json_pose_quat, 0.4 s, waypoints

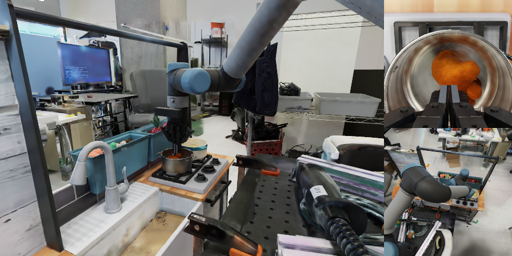R 684 -308 226, 2 3 -100, 100 5 2, 1. Camera 274 355 502, 45 -86 -25, -89 -46 0
{"arm": {"position": [0.684, -0.308, 0.226], "rotation": [0.001, -0.690, -0.724, -0.017], "gripper": 0.001}}

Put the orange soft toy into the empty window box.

{"arm": {"position": [0.687, -0.307, 0.228], "rotation": [0.038, -0.690, -0.723, 0.004], "gripper": 0.050}}
